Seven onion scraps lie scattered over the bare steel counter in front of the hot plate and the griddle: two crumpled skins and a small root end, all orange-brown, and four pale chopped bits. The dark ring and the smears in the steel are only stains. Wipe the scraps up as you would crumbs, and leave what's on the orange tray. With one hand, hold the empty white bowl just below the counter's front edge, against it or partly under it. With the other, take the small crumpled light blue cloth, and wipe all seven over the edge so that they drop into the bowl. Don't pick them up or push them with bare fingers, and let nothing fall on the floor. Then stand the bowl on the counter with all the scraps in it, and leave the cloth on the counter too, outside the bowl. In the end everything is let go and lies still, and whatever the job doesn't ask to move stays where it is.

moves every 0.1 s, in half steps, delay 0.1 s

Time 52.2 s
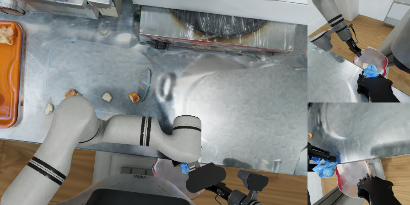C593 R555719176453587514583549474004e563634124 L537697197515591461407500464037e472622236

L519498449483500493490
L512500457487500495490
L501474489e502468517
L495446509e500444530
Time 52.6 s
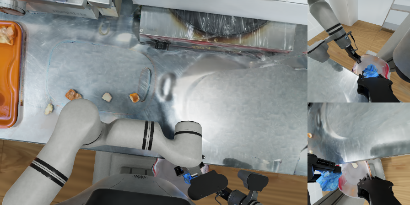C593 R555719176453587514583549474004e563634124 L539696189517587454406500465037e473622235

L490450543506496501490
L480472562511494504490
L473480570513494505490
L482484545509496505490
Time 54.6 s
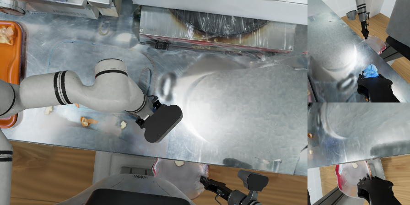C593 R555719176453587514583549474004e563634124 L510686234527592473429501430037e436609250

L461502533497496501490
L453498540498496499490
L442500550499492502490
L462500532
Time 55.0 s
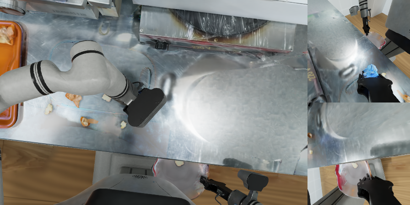C593 R555719176453587514583549474004e563634124 L501686243528592474431501428037e428609249

L462500532498496499490
L453500540496496498490
L443502549497492501490
L463500530
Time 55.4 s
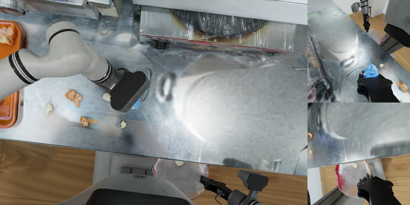C593 R555719176453587514583549474004e563634124 L493686251529592474432500426037e423608247

L470500525
L470500525
L470500525498496499490
L477498517
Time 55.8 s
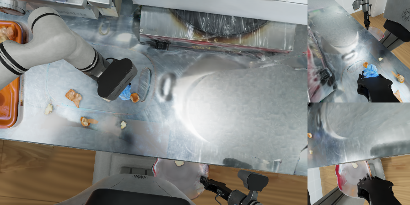C593 R555719176453587514583549474004e563634124 L487686257530592474433500425037e420608247

L481500514
L484500512
L486500508
L489498508
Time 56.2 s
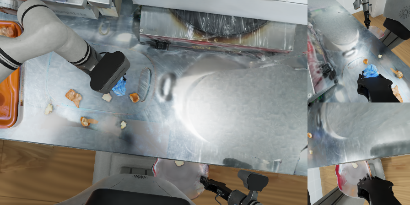C593 R555719176453587514583549474004e563634124 L483686259530592474434500425037e419607247

L490498506
L490500506500498500490e496508495
L490500506e497508496
L489502503
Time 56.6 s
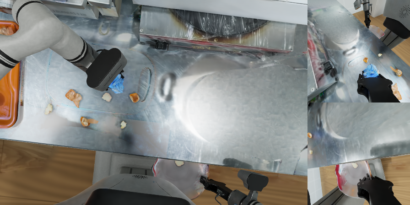C593 R555719176453587514583549474004e563634124 L482685261531592474434501425037e419608246

L494500503
L496500503
L498500499
hold
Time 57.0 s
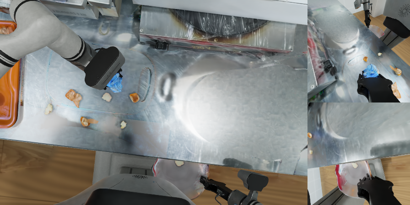C593 R555719176453587514583549474004e563634124 L481686262531592474435500424037e419608246

hold
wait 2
L510526490
L523550479
L522548476
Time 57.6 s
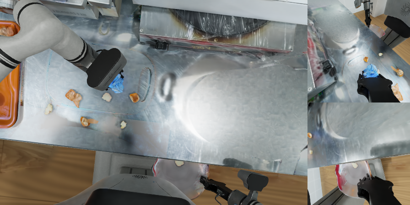C593 R555719176453587514583549474004e563634124 L482689260531592474435500424037e419610246

L532530472
L543522464
L552512456
L553506454
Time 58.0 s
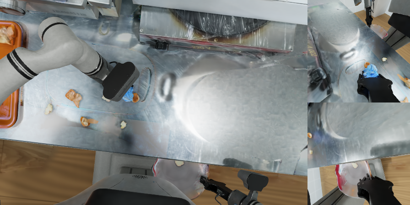C593 R555719176453587514583549474004e563634124 L490695254531591474435500424037e422614245

L541502468
L541500468
L549500461
L556498453e532520500
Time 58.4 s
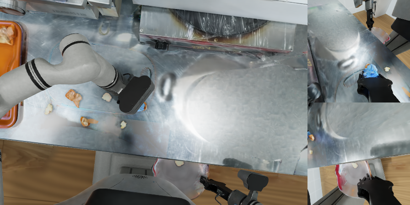C593 R555719176453587514583549474004e563634124 L499695246531591474436500423037e426616246

L554500457e537520500
L555500455500506500490
L552500456501508498490
L551500453501516498490
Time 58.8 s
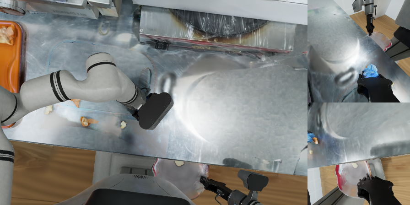C593 R555719176453587514583549474004e563634124 L510695237530591473434500425037e434619246

L552500451500526500490
L549500452500526500490
L545500447500526500490
L544500442500528500490
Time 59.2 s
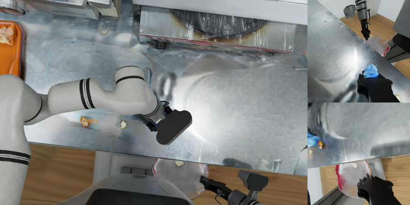C593 R555719176453587514583549474004e563634124 L520696227526591469423500436037e446619246

L539498446500524500490
L535500444500524500490
L534500439500528500490
L532500438500526500490
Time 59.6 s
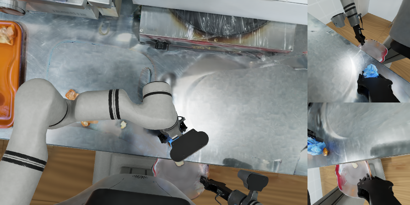C593 R555719176453587514583549474004e563634124 L528695216520591465413500451037e458619244

L529500439500520500490
L530498434500516500490
L525498443500512500490
L524498445496506498490e531486490
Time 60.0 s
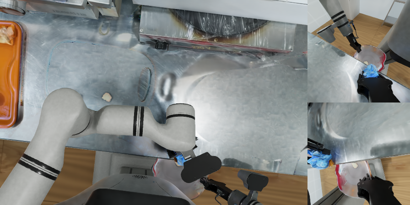C593 R555719176453587514583549474004e563634124 L534695203515591462407500463037e469618240

L525498438493502496490e525486491
L516498459
L513494459490502497490
L519488449482500495490
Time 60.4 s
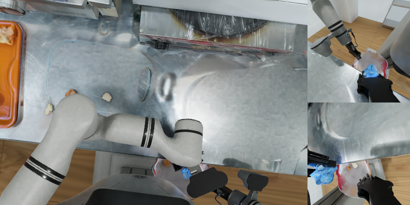C593 R555719176453587514583549474004e563634124 L538695193516589458407500465037e473616239

L503468495492498498490
L480452553510496503490e484442532
L472464576516492504490e474438538
L471480569513490505490
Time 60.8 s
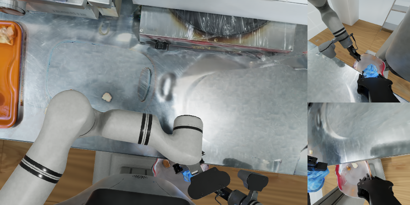C593 R555719176453587514583549474004e563634124 L537688196517589457407500462037e471612241

L470486566511488506490
L480492541505492503490
L476498539504486502490
L463500550504478502490
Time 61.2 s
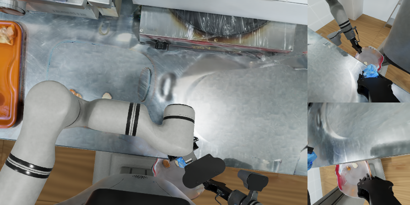C593 R555719176453587514583549474004e563634124 L532685206518592464411499455037e465607246

L462502561504476500490
L459502557502478501490
L453502556502478501490
L449502556502476501490
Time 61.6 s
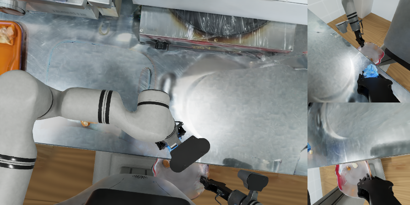C593 R555719176453587514583549474004e563634124 L524685217522592469419500441037e453606249

L470502534500486500490
L465502526500488500490
L446500527501486498490
L434502537501484498490
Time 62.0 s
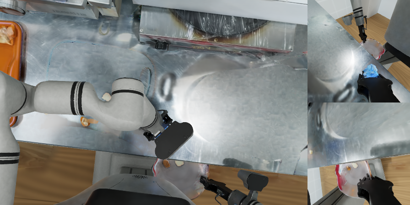C593 R555719176453587514583549474004e563634124 L515685224526592472426500432037e441606250

L459502525500490500490
L458500518500494500490e453512490
L442498514498494499490e435514485
L426504518500490500490
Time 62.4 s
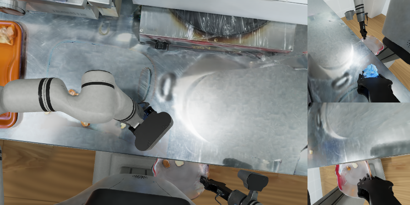C593 R555719176453587514583549474004e563634124 L505685229528592473431500428037e429607249

L455502512500494500490
L456500510500494500490
L441498511498494499490
L432502515498494499490
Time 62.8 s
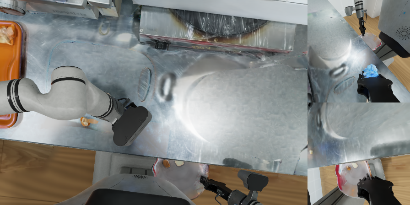C593 R555719176453587514583549474004e563634124 L493685232530592474434500425037e417607245

L454502509
L463500505498494499490
L463498505
L465500506
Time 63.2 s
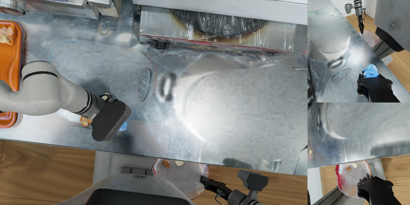C593 R555719176453587514583549474004e563634124 L483686234531592475437500423037e407607241

L473500503500496500490e477508483
L478500502e482508483
L480502503
L485500503
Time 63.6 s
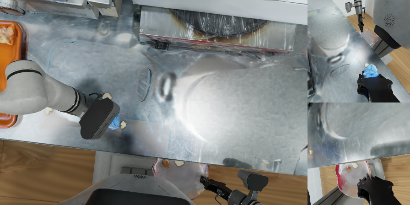C593 R555719176453587514583549474004e563634124 L478686235532591475438500421037e402607237

L487500502
L490500501498498499490
L490500501
L487500502
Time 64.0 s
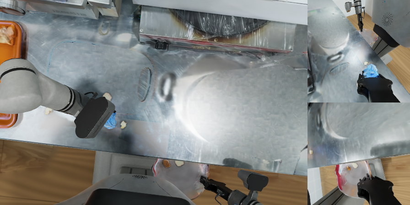C593 R555719176453587514583549474004e563634124 L476686235532591475439500421037e400607236

L490500501
L495500502
hold
hold
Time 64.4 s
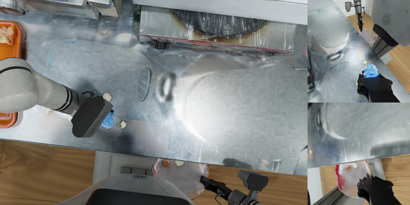C593 R555719176453587514583549474004e563634124 L474686235533591475439500421037e400607235

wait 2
L508528493
L518556485
L519554483
L530536478
L544530470
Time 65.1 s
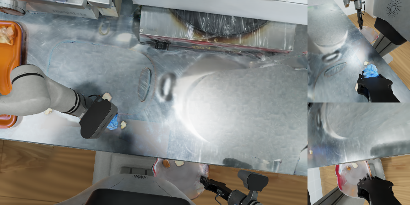C593 R555719176453587514583549474004e563634124 L477695233532591475439500421037e402612235

L553514461500492500490
L556502460501482498490
L544504465503476499490e514534492
L535504474500470500490e509538487
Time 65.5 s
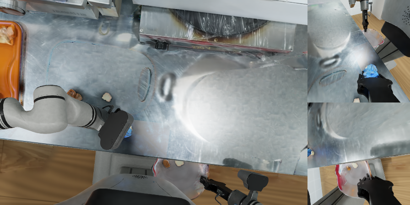C593 R555719176453587514583549474004e563634124 L487697226535591479449500414037e406618236

L530502478500468500490
L532502479500466500490
L533502482500468500490
L534502484502468501490
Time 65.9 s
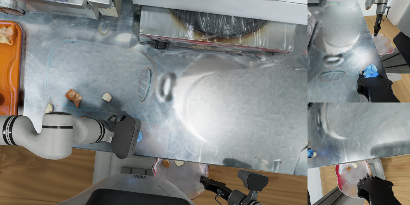C593 R555719176453587514583549474004e563634124 L495697222539591489474499403037e410625234

L537502486502468501490
L539502487502468501490e558554486
L552502492500474500490e570552489
L565502495499480497490
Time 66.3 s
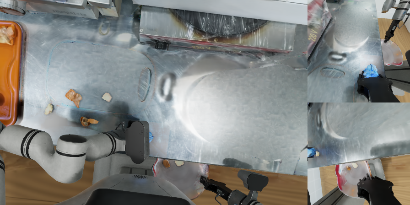C593 R555719176453587514583549474004e563634124 L503697220540592500499500400037e419634232

L558502498500506500490
L545502497502530501490
L535502499500536500490
L531502497499536502490
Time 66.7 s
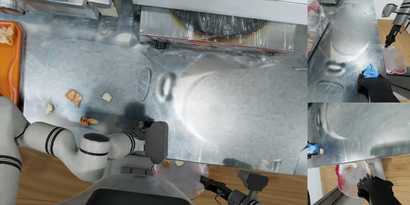C593 R555719176453587514583549474004e563634124 L514697220541591497491500400037e430636235

L527502497499534502490
L525502496500536500490
L523502492499534502490
L521502491499534502490
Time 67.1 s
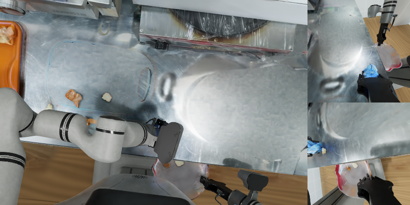C593 R555719176453587514583549474004e563634124 L520697220539591486464500407037e436631240

L522502489500536500490
L522502489499536502490
L521502487501536503490
L518502485502536501490
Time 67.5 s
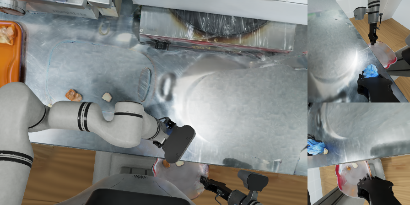C593 R555719176453587514583549474004e563634124 L524697218533591476441500420037e444627242

L517502482500536500490
L518502480499534502490
L518502476501536503490
L517502473501538503490
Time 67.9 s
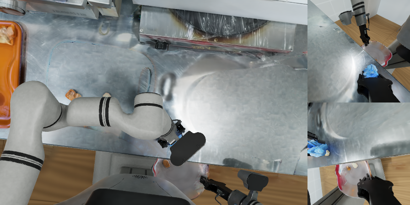C593 R555719176453587514583549474004e563634124 L528697215526591468422501438037e454624243

L516502470499536502490
L517502468499536502490
L521502450502526501490e552476488
L523502433502514501490e545478488
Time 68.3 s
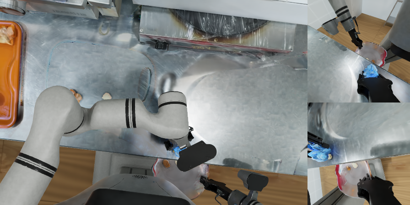C593 R555719176453587514583549474004e563634124 L532697209517591462409500459037e465620240

L517504445500510500490
L518502446496506500490
L521502436492502498490
L514502453495502497490
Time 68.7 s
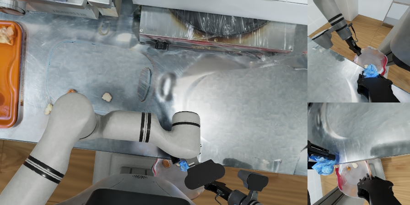C593 R555719176453587514583549474004e563634124 L537697197515590460407500464037e472618238

L512494461490502497490e508486502
L519484453483500493490e505486503
L504462497495498497490
L483446543510496503490
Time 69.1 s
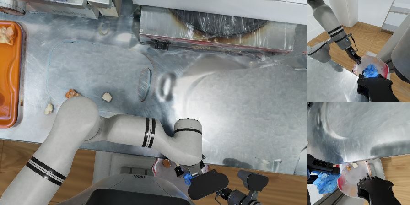C593 R555719176453587514583549474004e563634124 L539694189518586452407500465037e473617238

L477458567515494506490
L473476565513492505490
L470484566513490505490
L481492542508494502490
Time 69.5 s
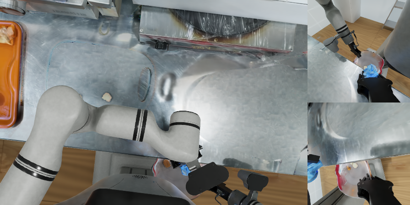C593 R555719176453587514583549474004e563634124 L535686201517590461409500459037e468610243

L477498542504488502490
L465500551504478502490e448488524
L461502563505474503490e439488524
L458502559504478502490
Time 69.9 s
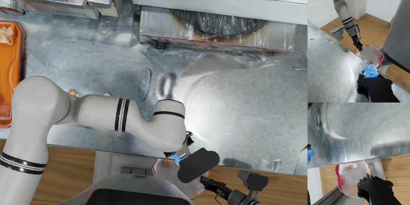C593 R555719176453587514583549474004e563634124 L529685211520592466414500449037e460607247

L456502558502478501490
L456502558502476501490
L473502536500486500490
L468502533501490498490
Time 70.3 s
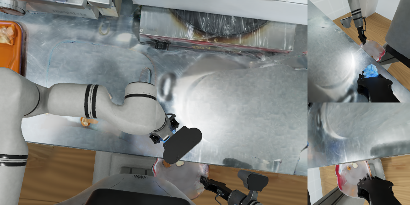C593 R555719176453587514583549474004e563634124 L520686222524593470423499436037e447606250

L454500538501488498490
L445500550502484501490
L466500532500490500490
L463500525500494500490
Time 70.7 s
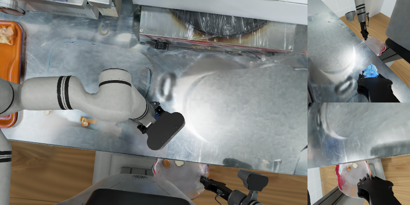C593 R555719176453587514583549474004e563634124 L512686230526593473429500430037e436606250

L449500531498494499490
L437502540500492500490e437510486
L460502523500494500490e462510490
L461502522500496500490
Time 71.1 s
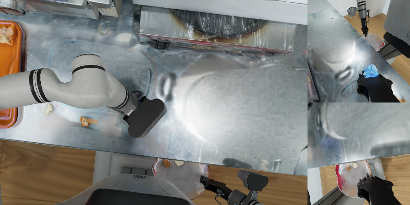C593 R555719176453587514583549474004e563634124 L502686236528592474432500427037e426607249

L448498528498496499490
L435500535498494499490
L458502522
L458502522499494502490
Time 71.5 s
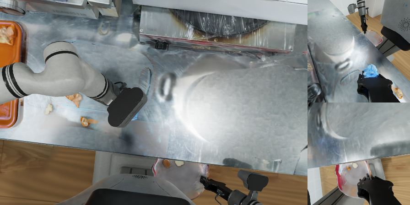C593 R555719176453587514583549474004e563634124 L492686242529592474433501426037e417607246

L448498528
L437500536500494500490
L461500522e475508484
L459502521498494499490e476510485
